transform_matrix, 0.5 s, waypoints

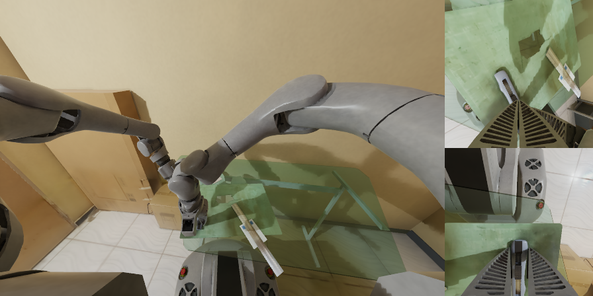R 206 130 23, 18 0 -98, -3 100 -1, 28. L 271 149 66, -25 -51 -82, -36 -74 57, 0. Base. Camera -119 24 602, 86 0 -51, 0 -100 0
right matrix: -0.984 -0.033 0.175 0.206 -0.034 0.999 -0.001 0.130 -0.175 -0.007 -0.985 0.023; gripper: 0.028
left matrix: 0.900 -0.357 -0.249 0.271 -0.435 -0.739 -0.514 0.149 -0.001 0.571 -0.821 0.066; gripper: 0.000
base: 0.000 0.000 0.000

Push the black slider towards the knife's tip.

right matrix: -0.984 -0.031 0.176 0.206 -0.032 1.000 -0.001 0.130 -0.176 -0.007 -0.984 0.023; gripper: 0.017
left matrix: 0.900 -0.356 -0.251 0.268 -0.436 -0.738 -0.515 0.146 -0.002 0.573 -0.819 0.065
